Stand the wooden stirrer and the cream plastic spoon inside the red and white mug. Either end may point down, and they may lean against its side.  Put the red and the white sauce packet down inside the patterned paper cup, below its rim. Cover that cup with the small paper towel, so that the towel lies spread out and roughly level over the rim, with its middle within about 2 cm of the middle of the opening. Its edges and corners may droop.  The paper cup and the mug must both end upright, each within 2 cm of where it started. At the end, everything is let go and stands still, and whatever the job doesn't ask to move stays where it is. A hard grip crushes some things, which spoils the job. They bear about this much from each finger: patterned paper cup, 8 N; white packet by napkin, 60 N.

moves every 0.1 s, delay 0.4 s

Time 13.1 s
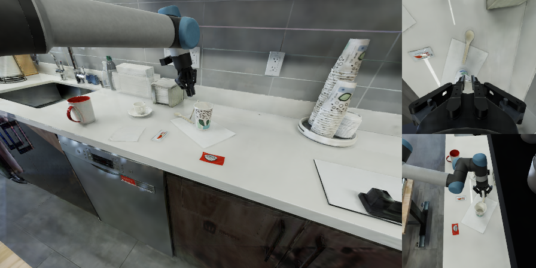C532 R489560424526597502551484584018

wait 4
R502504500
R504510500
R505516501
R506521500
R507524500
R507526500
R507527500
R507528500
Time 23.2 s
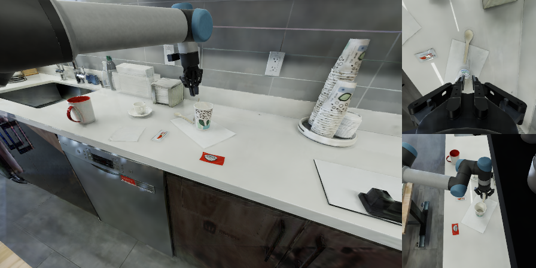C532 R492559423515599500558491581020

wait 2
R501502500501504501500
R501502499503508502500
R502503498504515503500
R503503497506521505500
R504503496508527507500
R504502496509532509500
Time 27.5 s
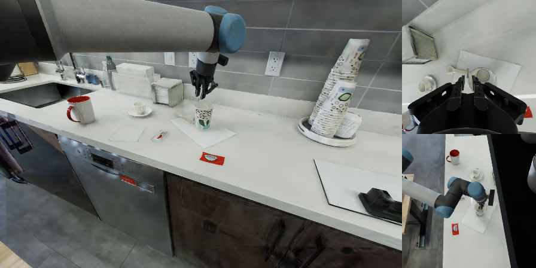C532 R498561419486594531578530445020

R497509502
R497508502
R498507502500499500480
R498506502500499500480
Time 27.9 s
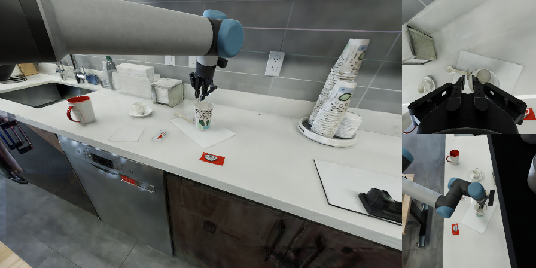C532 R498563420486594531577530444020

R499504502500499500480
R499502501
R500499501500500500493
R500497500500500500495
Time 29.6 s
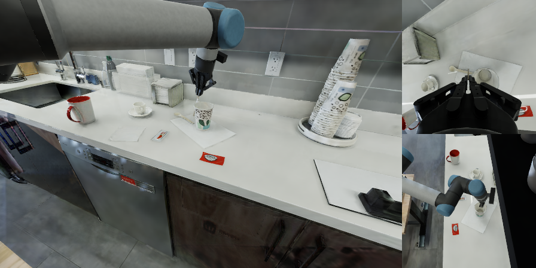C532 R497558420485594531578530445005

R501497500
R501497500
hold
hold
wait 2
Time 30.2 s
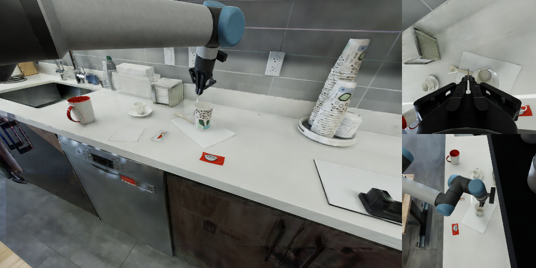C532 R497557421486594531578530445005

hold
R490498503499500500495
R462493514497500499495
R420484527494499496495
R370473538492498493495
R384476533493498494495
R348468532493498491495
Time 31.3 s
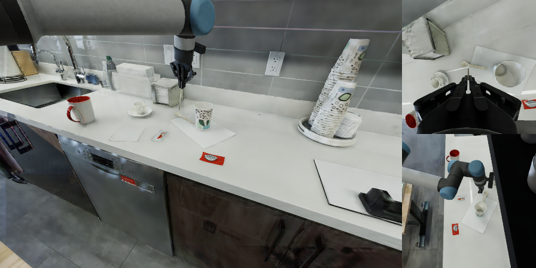C532 R470551429490596525580523444005

R380474499498499491495
R348467488499499488495
R383475488500500491495
R359469475501500489495
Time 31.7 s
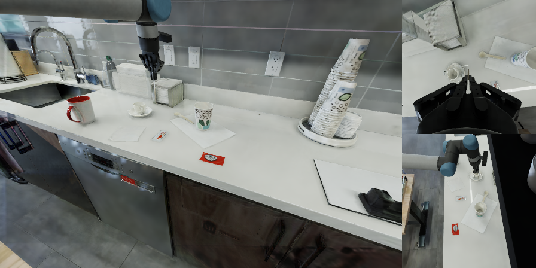C532 R438545434496598521582515444005

R393476478502500492495
R377472467503500490495
R374470458505500490495
R399476464504500492495
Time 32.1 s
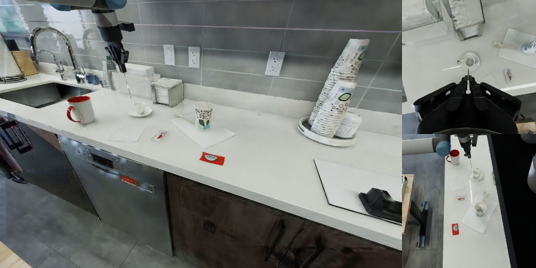C532 R406538432504598520583507444005

R407478462505500493495
R429483468504500495495
R451488477503500496495
R469493485502500497495
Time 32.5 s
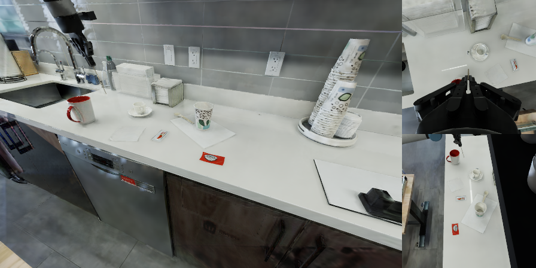C532 R377531425512597522583502444005

R483496491
R491498495
R495499497
R497500498
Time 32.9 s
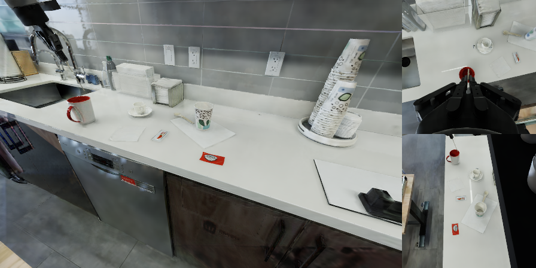C532 R362527418516596525583500444005

R498500499
hold
hold
hold
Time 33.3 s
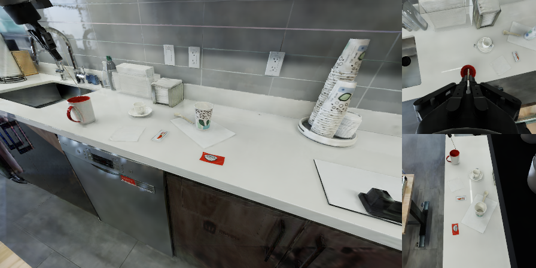C532 R360527417517595525583500444005

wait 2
R501506500
R501512500
R500518500
R500521500
R500523500
R500524500
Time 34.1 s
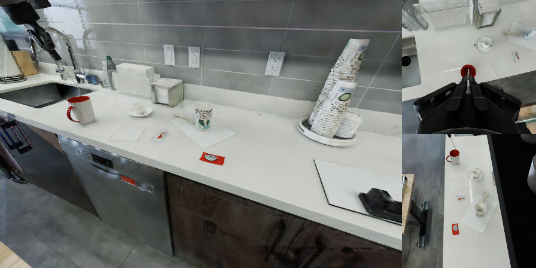C532 R360527417517595525583500444005

R500525500
R500525500
R500521500
R500521500
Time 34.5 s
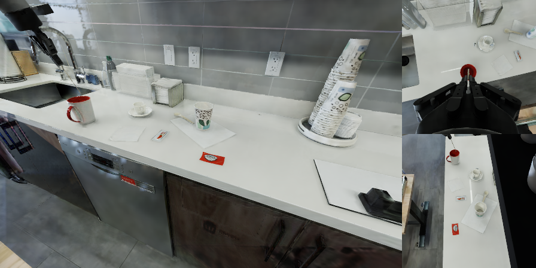C532 R360532417517595525583500444005

R500522500
R500523500
R500525501
R500527501
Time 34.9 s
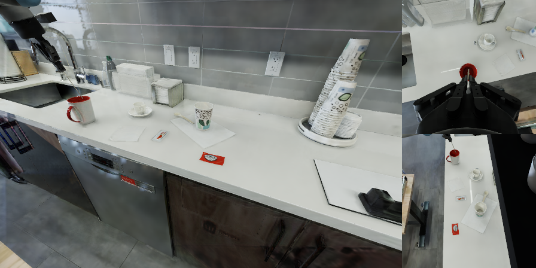C532 R360538417517595526583500444005

R500528501
R500529501
R500529501
R500524501
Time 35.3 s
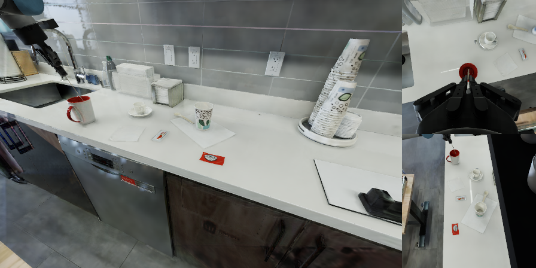C532 R360542417517595526583500444005

R500524501
R500525501
R500527501
R500528501
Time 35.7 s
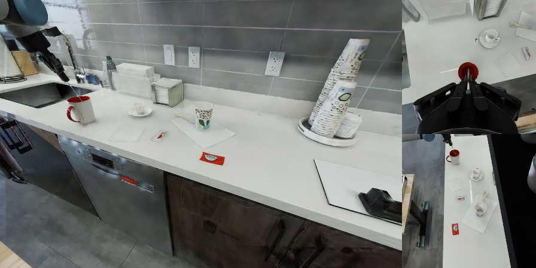C532 R360548417517595526583500444005

R500528500
R500527500
R500524500
R500520500
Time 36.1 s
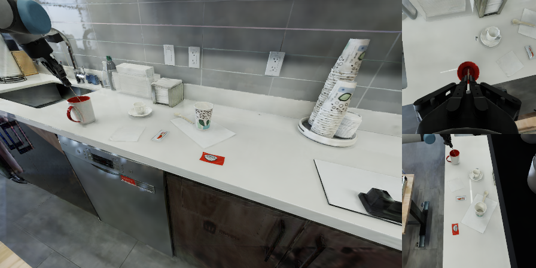C532 R360553417517595526583500444005

R500517501
R500514501
R500511501
R500508501499500501514
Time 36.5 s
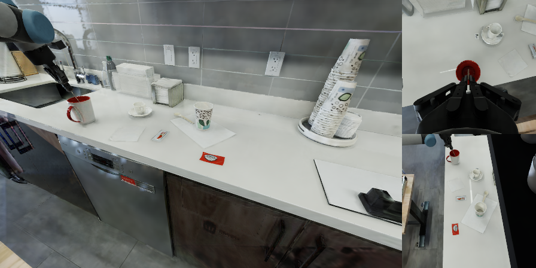C532 R360558417517595526583500444005

R500505500499500501513
R500498500499500501513
R500492500500500500513
R501487500500500500505
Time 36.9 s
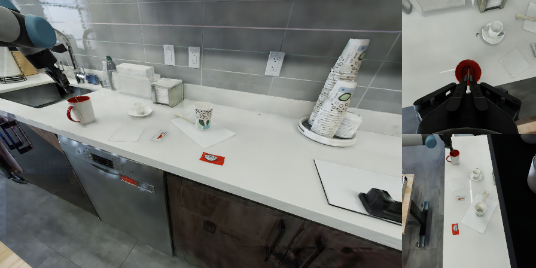C532 R360560417517595526583500444005

R501482501500500500536
R501477501500500500536
R501474501500500500536
R501478501500500500536
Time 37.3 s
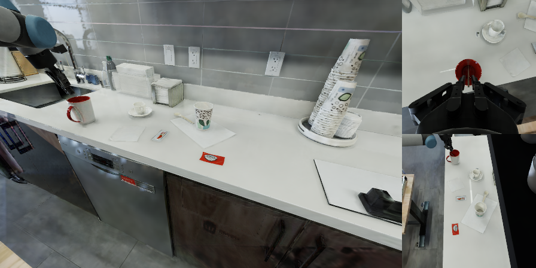C532 R359560417517595526583500444018

R501484501500500500523
R501489500501500500508
R501492500
R501494500
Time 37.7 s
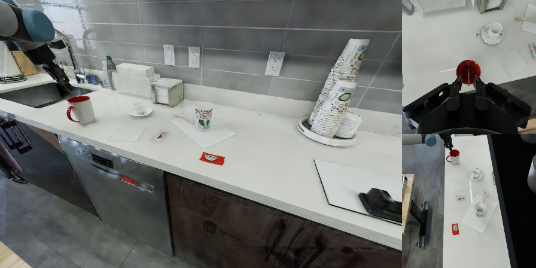C532 R359555417517595525583500444046

R501495500
R501496501
R501498501
hold
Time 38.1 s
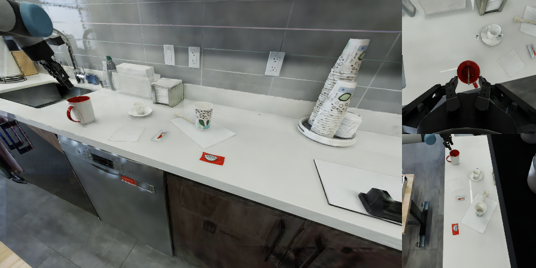C532 R359553417517595525583500444054

hold
R505501504500502499500
R519504513499507497500
R541510526499516495500
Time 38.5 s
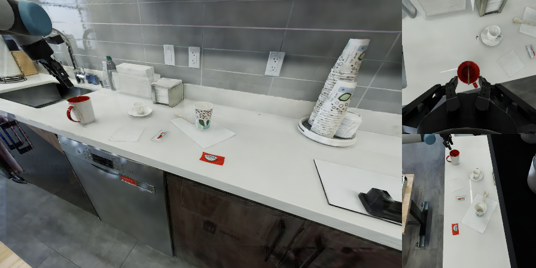C532 R359553417517595526583501444054

R567518540499526491500
R595526552500537488500
R620533559501545484500
R600529547501537486500
R614533547502541484500
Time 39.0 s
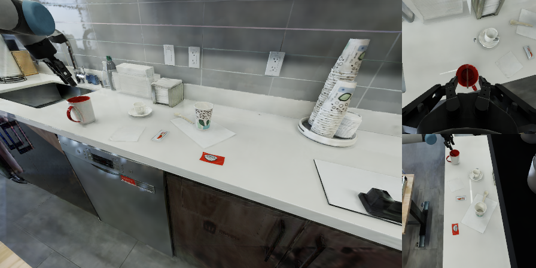C532 R365553421521595525579499438054

R627538545503544481500
R603533534503535484500
R617538532504539481500
R625541527505541479500
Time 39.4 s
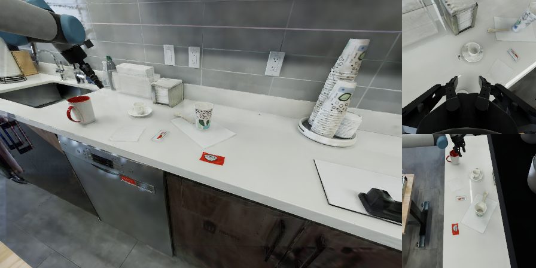C532 R391558434539591516553492416054

R600535520504532483500
R608538516505534481500
R607539511506532480500
R606540507506532479500
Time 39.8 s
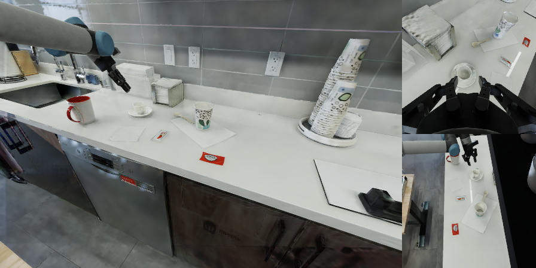C532 R418565443555583504522490403054

R596537503506528480500
R574531500505522484500
R549523499503514489500
R528517499501508494500
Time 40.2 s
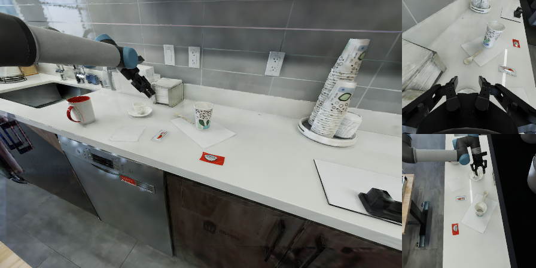C532 R445573447567574490492494400054

R514513499500504497500
R507510499
R503509499
R501508499
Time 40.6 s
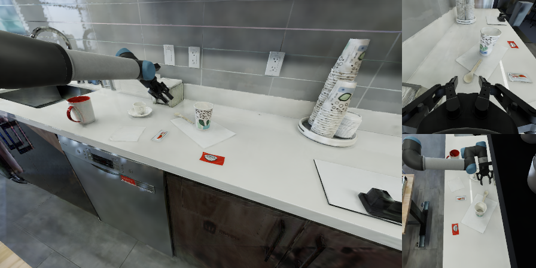C532 R462578447573565481475500403054

R500507500
R500505500
R500503500
hold
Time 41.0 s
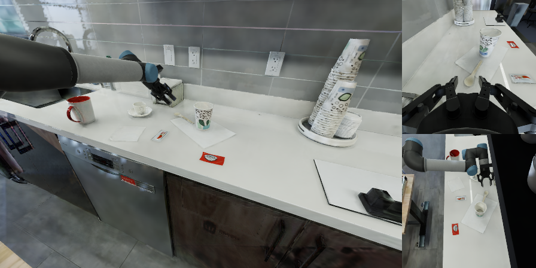C532 R463579447574565480473501404054

hold
hold
hold
R502504500
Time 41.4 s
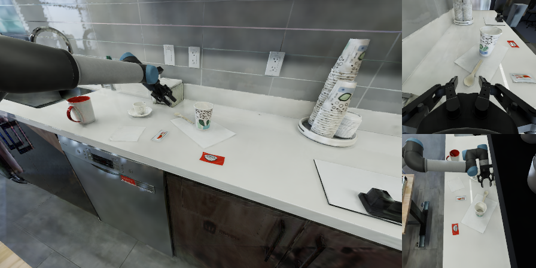C532 R464581447574564480473500404054

R504510499
R506515499
R507520498
R508523497
R508525497
R509525497
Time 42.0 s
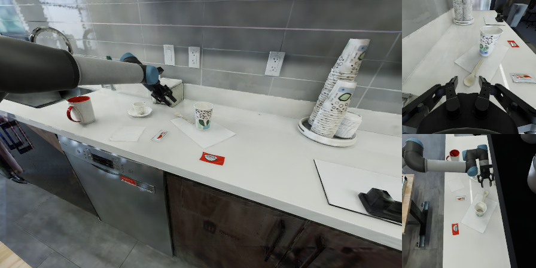C532 R464582447574564480473500404054

R509525497
R507521498
R506517498
R504514498
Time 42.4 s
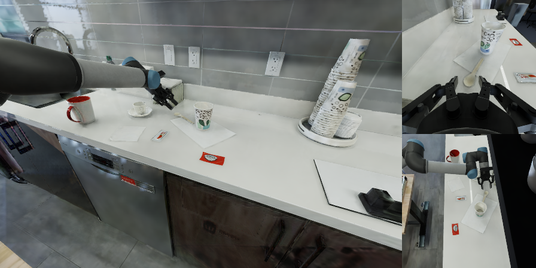C532 R466586446574564480473500404054

R503512498
R503511498
R502509498
R501508499
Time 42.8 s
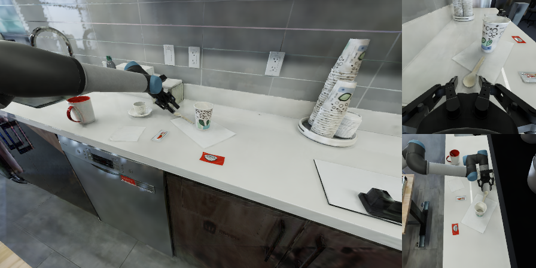C532 R468591446574564480473500404054

R501506499
R500505499
R500504499
R500504499
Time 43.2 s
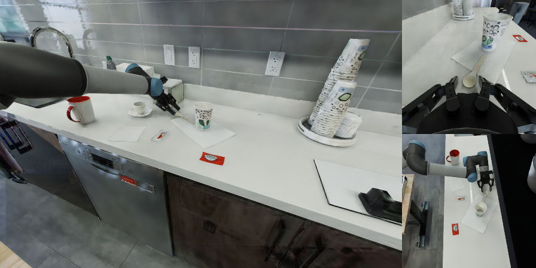C532 R468592446574564480473500404054

R500503499500500500460
R501503499500500500460
R501501500500500500460
R500500500
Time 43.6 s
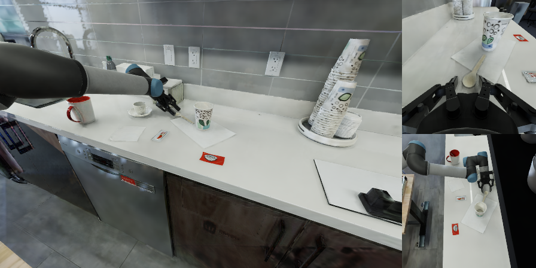C532 R468593445574564480473500404054

R499497501500500500460
R498496501500500500466
R496490501500500500466
R494485502500500500466
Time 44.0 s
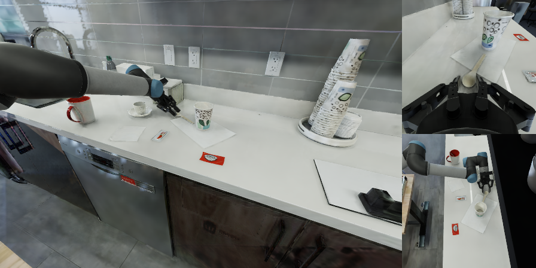C532 R469594445574564480473500404034

R492480503
R490474504
R488470505
R490473504
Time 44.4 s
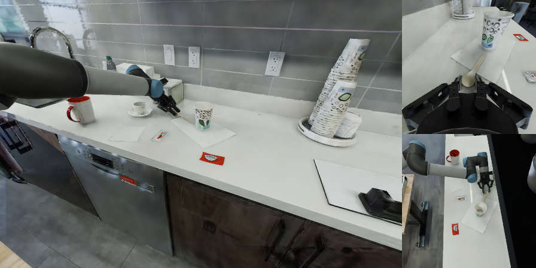C532 R468594445574564479473500404034

R492477504
R494482503
R496485503
R497487503
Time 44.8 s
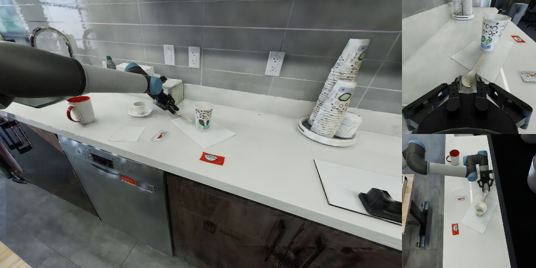C532 R466590445573564479473499404034

R497487502
R498489502
R498491502
R499495501
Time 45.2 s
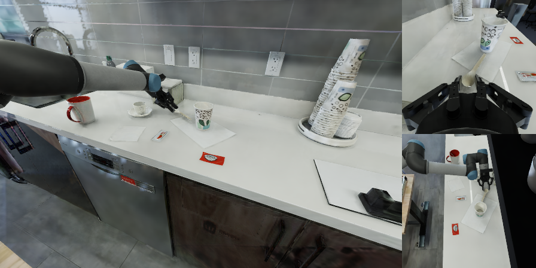C532 R466589446573564479473499404034

R500498500
hold
R501502499
R501503499
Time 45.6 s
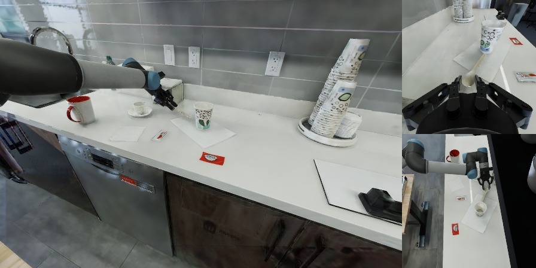C532 R465586446574564480473500404034

R501503499
R501503499
R501503499
R501503500
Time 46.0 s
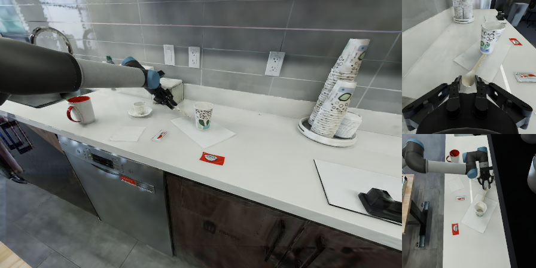C532 R465585446574564480473500404034

R501502500
hold
R497499500501500501490
R485492501506500504490
R467481501512501508490
R445466502521501514490
R420450501529501519490
R397436498535500525490
R413446498529500521490
R399437493531499524490
R385430487533498528490
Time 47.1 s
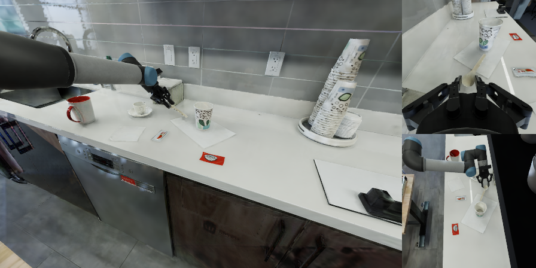C532 R457581447569572487472509404034

R405442488527498523490
R390434480529497527490
R380429471530496530490
R403442475523496524490
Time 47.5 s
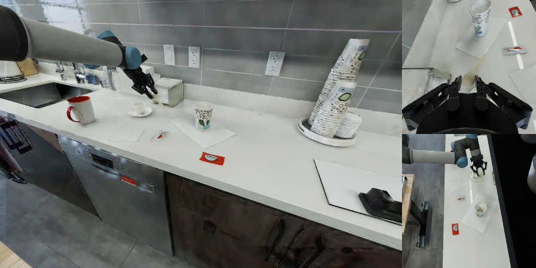C532 R434567446553584508469528409034

R394437467524495526490
R393437461523494527490
R416450468518495521490
R416451464517494521490
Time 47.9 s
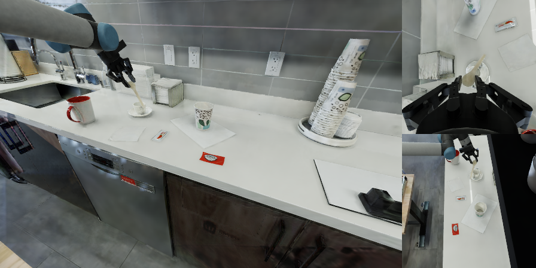C532 R408552441533589530463542417034

R426457465514494519490
R439465470511495516490
R457475478508496511490
R473484486505498507490
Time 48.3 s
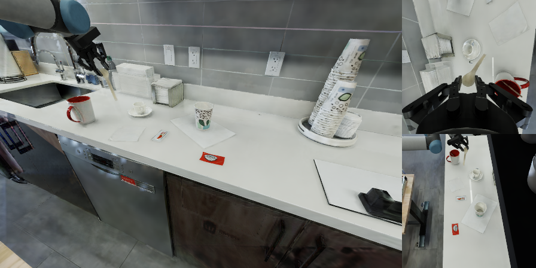C532 R386539433514588546457547423034

R484491492503499504490
R491495496
R494496498
R496497498
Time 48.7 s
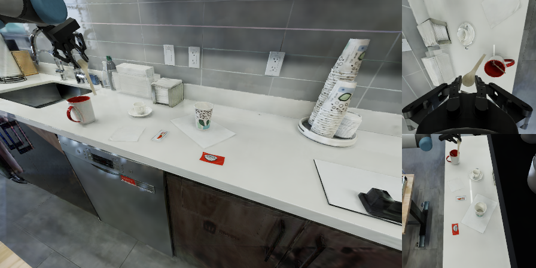C532 R373531427502584554454549426034

R497498499
R498498499
hold
hold
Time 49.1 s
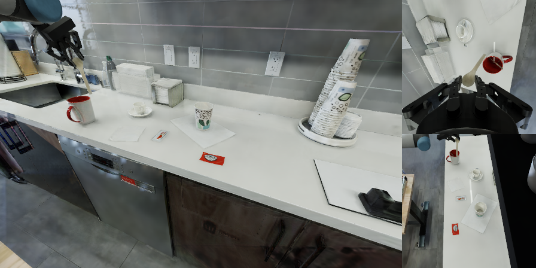C532 R372530426501584555453549426034

hold
hold
hold
R496502497501499501490
